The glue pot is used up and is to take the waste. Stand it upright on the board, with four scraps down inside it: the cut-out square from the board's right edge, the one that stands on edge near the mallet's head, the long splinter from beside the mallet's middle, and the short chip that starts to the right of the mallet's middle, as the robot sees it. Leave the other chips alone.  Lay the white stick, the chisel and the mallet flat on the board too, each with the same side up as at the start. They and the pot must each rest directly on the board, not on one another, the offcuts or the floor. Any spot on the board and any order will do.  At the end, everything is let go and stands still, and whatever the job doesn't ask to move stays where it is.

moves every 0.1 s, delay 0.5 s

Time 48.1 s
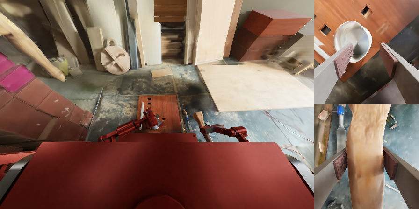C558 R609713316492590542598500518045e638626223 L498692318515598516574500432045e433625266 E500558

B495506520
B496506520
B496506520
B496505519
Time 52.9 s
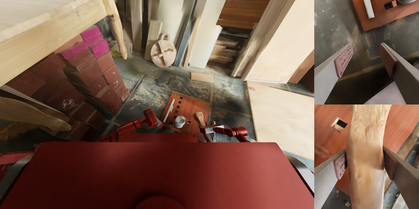C558 R608710321493590543599500517045e636623228 L498690324515598516573500431045e433622273 E500558

R489507561500506501490e481504559
R490500566500506501490e480498564
R494493566501506499490e481491563
R498488560501506498490e483487556
R500486548501504498490e486487543
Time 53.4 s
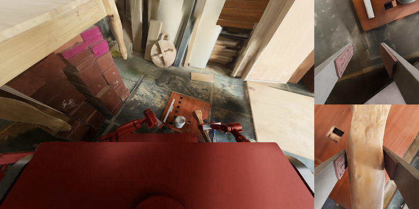C558 R607714331494591542599501511045e633625238 L498690324515598516573500431045e433622273 E500558

R502489529e492491525
R501495511e498496509
R500499502
hold
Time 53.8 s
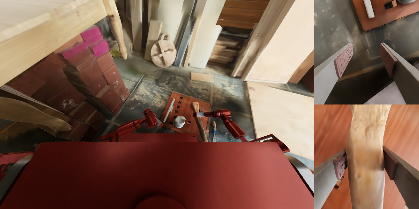C558 R605714358499591542600501501045e626624263 L498690324515598516573500431045e432622273 E500558

hold
hold
R500506500
R500512500
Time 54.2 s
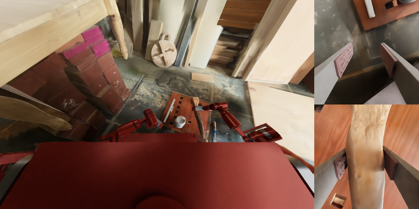C558 R606710365502590543600499498045e622620270 L498689320515598516573500431045e432621270 E500558

R500513500
R500513501
R500513500
R500508500
R500505500
R500505500
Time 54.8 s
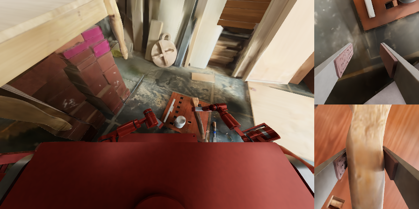C558 R606713365502590543600499498045e621620270 L498689320515598516573500431045e432621270 E500558

R499504500
R499503500
R500502501501500500522
R500501500501500500522
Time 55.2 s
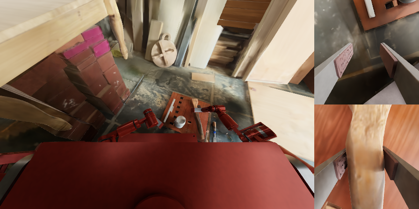C558 R606718365502590543600499498045e618620272 L498689320515598516573500431045e432621270 E500558

R500500500500500500516
hold
hold
hold
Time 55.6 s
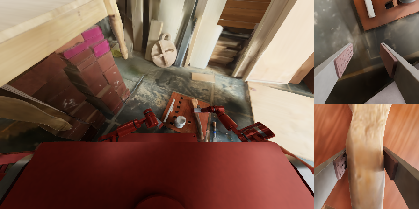C558 R606719365501590543600499498048e617620272 L498689320515598516573500431045e432621270 E500558

R500494499
R500488499
R500486500
R501486500
R501489500
R501490499
